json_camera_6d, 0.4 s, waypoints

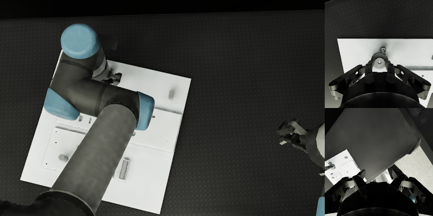R 274 91 782, -2 24 97, 77 62 -14, 85. L -171 -73 1111, 0 23 97, 97 23 -5, 38. Camera 1099, 0 -24 -97
{"right": {"position": [0.274, 0.091, 0.782], "rotation": [0.635, -0.746, 0.203, 0.773, 0.620, -0.138], "gripper": 0.085}, "left": {"position": [-0.171, -0.073, 1.111], "rotation": [0.232, -0.946, 0.227, 0.973, 0.226, -0.052], "gripper": 0.038}}

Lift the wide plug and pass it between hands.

{"right": {"position": [0.237, 0.065, 0.823], "rotation": [0.575, -0.755, 0.315, 0.815, 0.559, -0.149], "gripper": 0.028}, "left": {"position": [-0.171, -0.082, 1.068], "rotation": [0.199, -0.952, 0.232, 0.980, 0.194, -0.044], "gripper": 0.038}}
